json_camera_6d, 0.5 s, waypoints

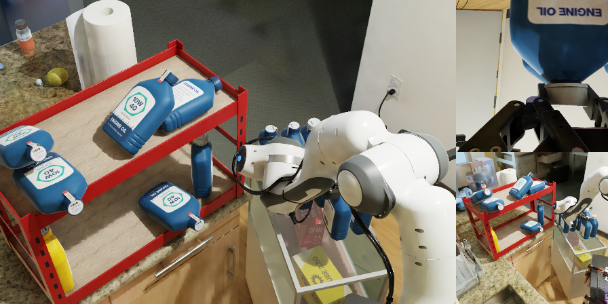R 326 90 1638, 85 21 47, -22 -68 70, 41. Camera 1315, 0 -70 -72
{"arm": {"position": [0.326, 0.090, 1.638], "rotation": [-0.471, 0.702, 0.534, -0.220, -0.680, 0.699], "gripper": 0.041}}

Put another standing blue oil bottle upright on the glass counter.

{"arm": {"position": [0.327, 0.089, 1.645], "rotation": [-0.479, 0.699, 0.532, -0.250, -0.689, 0.680], "gripper": 0.001}}
